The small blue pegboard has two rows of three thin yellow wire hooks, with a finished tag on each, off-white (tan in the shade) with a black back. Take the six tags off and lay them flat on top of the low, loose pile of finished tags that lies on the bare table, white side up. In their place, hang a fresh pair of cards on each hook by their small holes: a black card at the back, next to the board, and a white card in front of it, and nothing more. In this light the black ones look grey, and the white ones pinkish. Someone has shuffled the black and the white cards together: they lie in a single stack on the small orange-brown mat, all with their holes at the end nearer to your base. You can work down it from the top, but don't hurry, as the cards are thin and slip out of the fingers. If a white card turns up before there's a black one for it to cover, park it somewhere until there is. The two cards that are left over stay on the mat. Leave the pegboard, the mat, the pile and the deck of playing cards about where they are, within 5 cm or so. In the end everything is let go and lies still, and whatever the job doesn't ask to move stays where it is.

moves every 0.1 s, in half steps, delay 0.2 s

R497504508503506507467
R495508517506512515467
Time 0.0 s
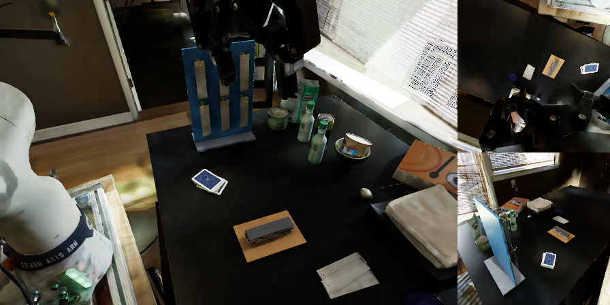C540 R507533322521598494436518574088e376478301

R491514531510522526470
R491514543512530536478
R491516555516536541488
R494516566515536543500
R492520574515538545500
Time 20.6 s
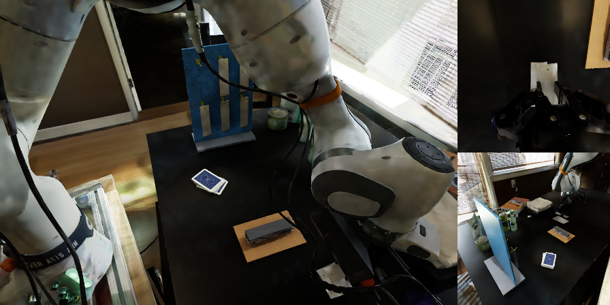C540 R561643320496600501470498595031e478499338

R493528495501492496490
R492524497502494498490
R494520499502494498490
R496520497504494499490
R498520498504494499490
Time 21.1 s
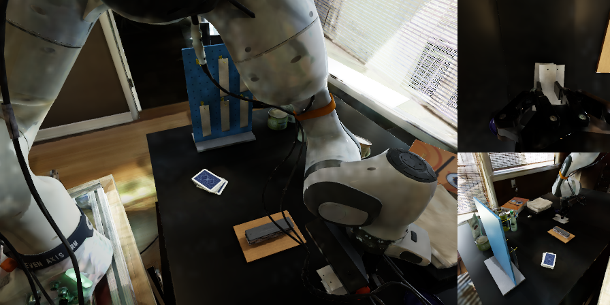C540 R561648319499600498467501595031e480502338

R498520498504496499490
R500516500505496497490
R502512500503496496490
R502508502503496496490
R502506502504496499490
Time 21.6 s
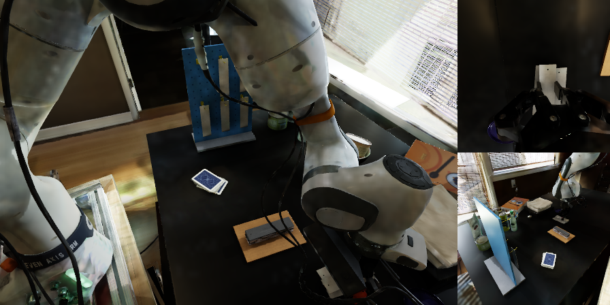C540 R561651319499600498467501594031e481504337

R502504502504496499490
R500504502504496499490
R500504502
hold
hold
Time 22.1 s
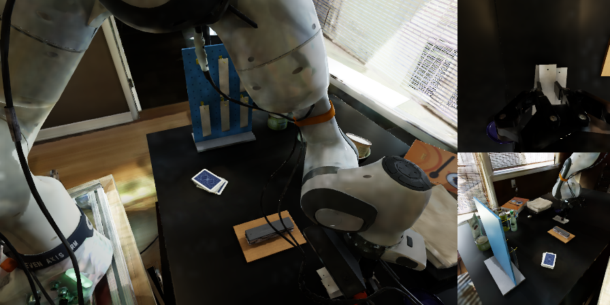C540 R561651319499600499466501594031e481504337

hold
hold
hold
hold
R500498500500500500514
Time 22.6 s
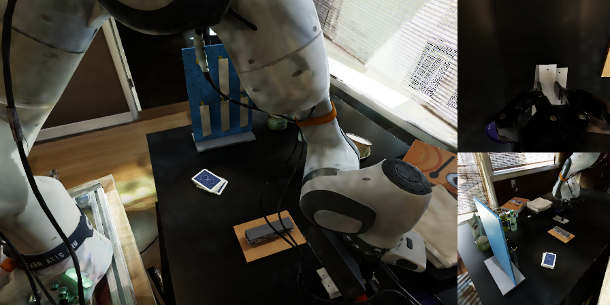C540 R561652319499600500465500594031e481504337

R500498500500500500513
R500494500500500500513
R500492500500500500505
R500476500
R500460500
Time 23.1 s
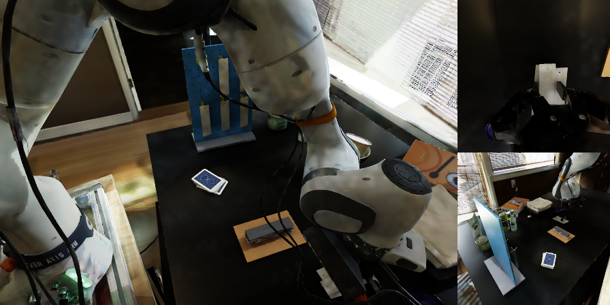C540 R561652319500600500465500594044e481504336

R493444509503506507511
R483432520506510515511
R466424535510520528509
R460420548513528534500
R452418559514532541500
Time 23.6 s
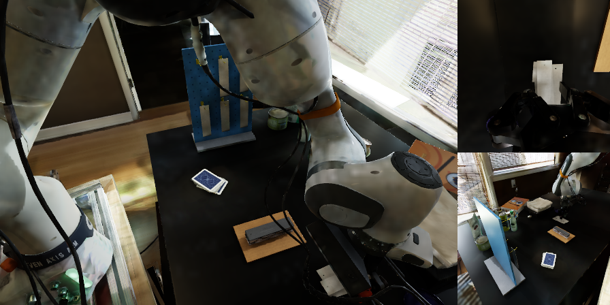C540 R561647321497600503467496594055e479501336

R449420567513534543500
R444422574513534543500
R440424582513536543500
R440430582512534540500
R442434582510530538500
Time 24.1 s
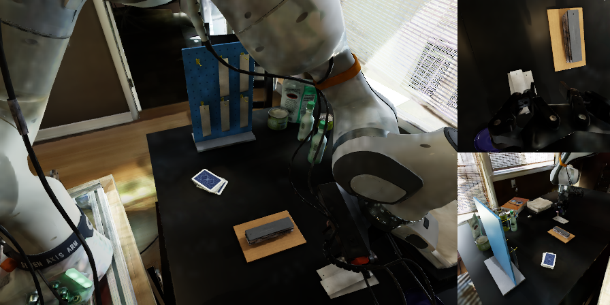C540 R554634333476596518487479597055e476497335

R448442573509526534500
R448444573507526532500
R446444572507526532500
R446442572507526533500
R444440572507526533500
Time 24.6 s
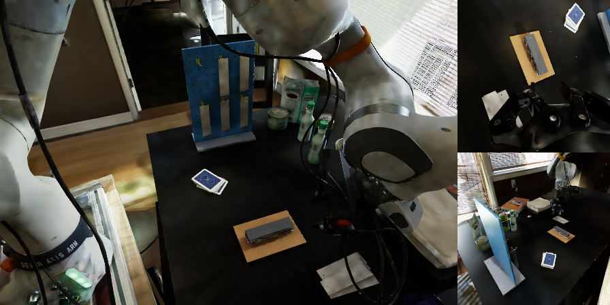C540 R546625348462587531507469595055e475495335

R444440574507526533500
R444440574507526533500
R455454552504520525500
R454454549502518525500
R447452554504520527500
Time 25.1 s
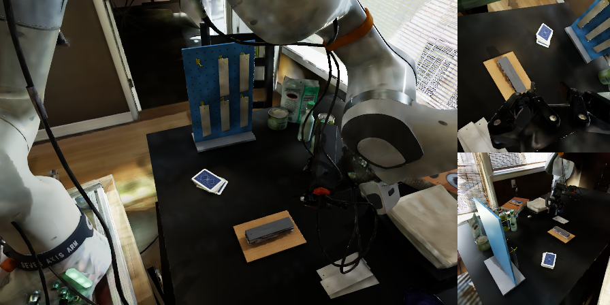C540 R539617363453577544524463590055e473494335

R439446567505522531500
R445454550502518527500
R443454552502520527500
R441450555504520529500
R435446567505522533500
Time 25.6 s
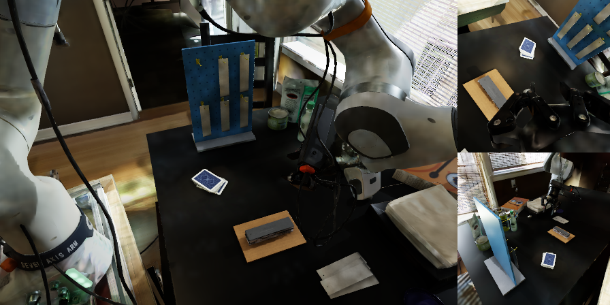C540 R533611375449568553537462585055e472492336

R444454550502518527500
R443454552502518527500
R441452555504520529500
R435448567505520533500
R442456549502516529500
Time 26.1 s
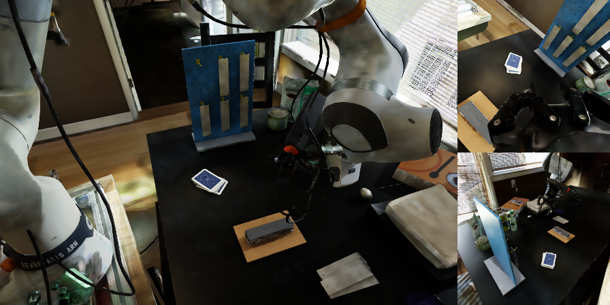C540 R527605387447557563550462577055e470490336

R441458551502516529500
R440454557503518531500
R435450567505520533500
R444458548500514528500
R441458551502514529500
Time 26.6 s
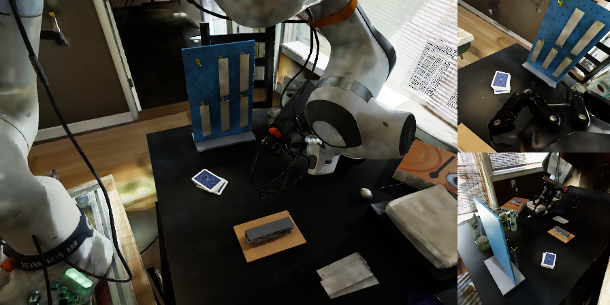C540 R521599399448545572563464569055e468488336

R440454557503518531500
R437452567505520535500
R432452570504520537500
R432452572506520537500
R434454569505520535500
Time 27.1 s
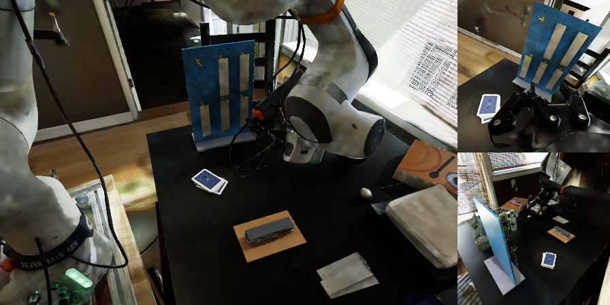C540 R514593412451533580575469559055e465486338

R436456569504520537500
R438458571506522537500
R444462562505520535500
R443466564504520537500
R443468568504522539500
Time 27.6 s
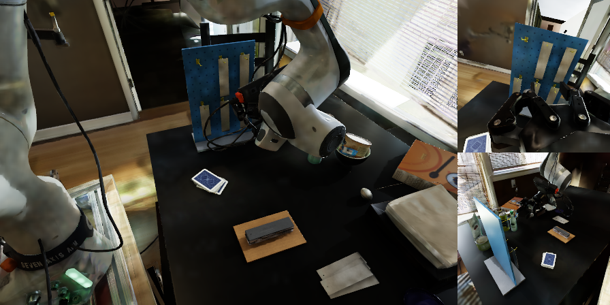C540 R506586427457516589587479545055e462484340

R451474555503518535500
R451478555501514531500
R455480552500512528500
R460480546500510524500
R463484543497506520500
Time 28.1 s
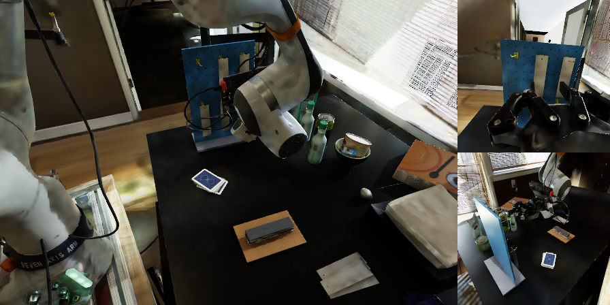C540 R500582440468502595594491532055e460483342

R466488537496502515500
R471490532494498511500
R474492526492498511500
R478494521493498509500
R481492519493498509500
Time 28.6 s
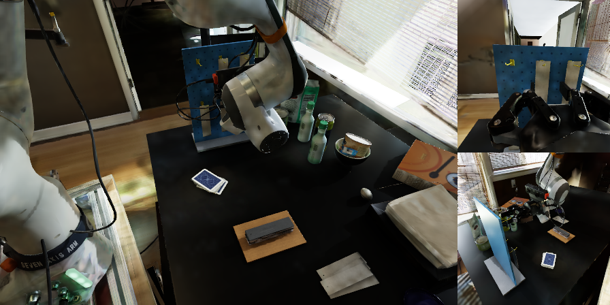C540 R496580448472498596596495528055e459483344

R481492519494496509500
R482492522494496509500
R482492522494496509500
R485494518493496509500
R486494514493496509500
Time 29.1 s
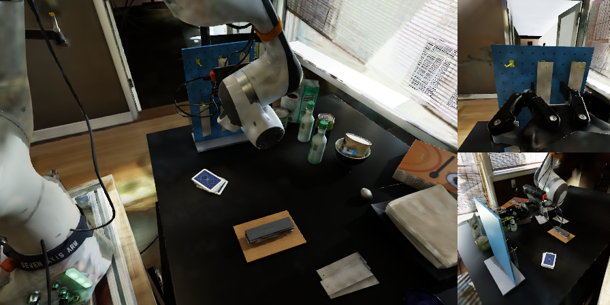C540 R495580451472498596596495528055e458483345

R489494508494498509500
R489494506494498509500
R489496504494498509500
R487496504494496509500
R489496504495496507500
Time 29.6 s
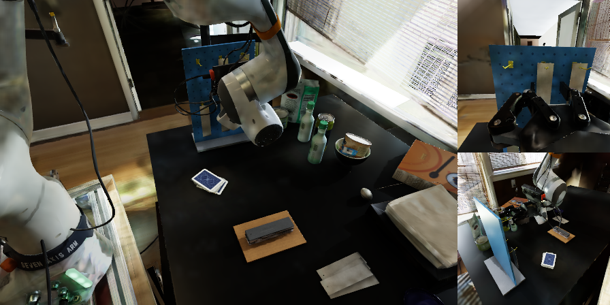C540 R495580453472498596596496528055e458483346

R492496501495498505500
R496496499
R499498496
R499500494
R499502494
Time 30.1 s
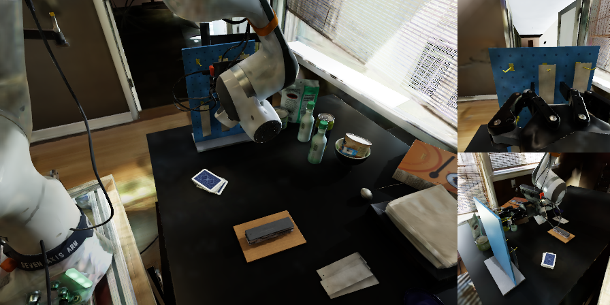C540 R493580454471500596596500529055e457483346

R497504495
R495502495
R494502497
R494500497
hold
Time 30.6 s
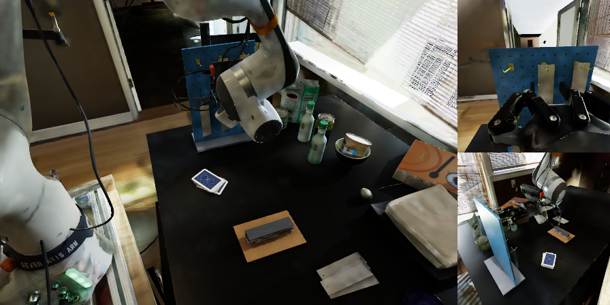C540 R494580453471500596596501529055e456483346

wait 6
R500500500
R500498502
R500498502502500498470
R500498502502500498470
R500498502502500498474
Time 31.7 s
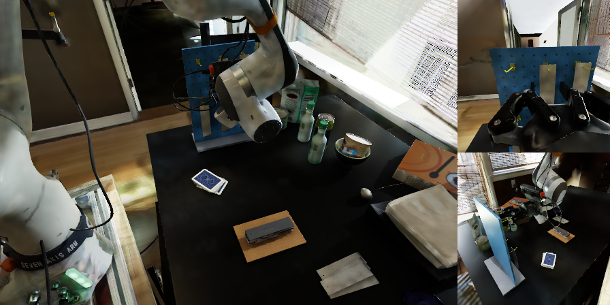C540 R493580453471500596596501529054e456482346

R500498502502500500483
R500498502502500500492
R502500500500500500495
R502500500500500500495
R502500500500500500495
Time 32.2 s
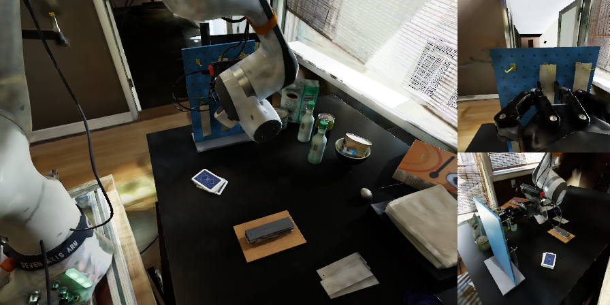C540 R493579453471500596596500529031e456482346

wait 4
R502498498
R501494496
R502492488
R503492480
R504490474
R505488468
R503486466
R501482468
R500482474
R500480476
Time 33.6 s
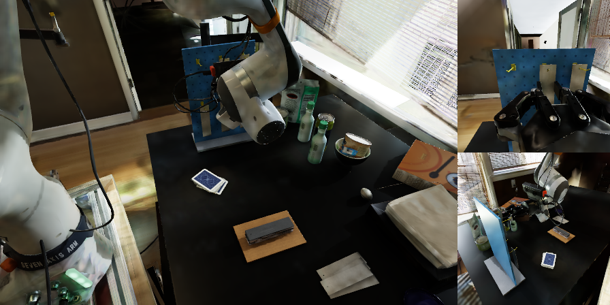C540 R494579450471500596596499529031e456482345

R498480475
R498480477
R498484475
R498488475
R500492476
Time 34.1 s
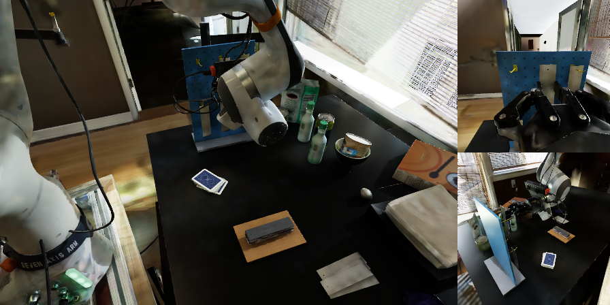C540 R495577447471500596596498529031e455480343

R499494482
R498496486
R496496489
R495496491
R497496491
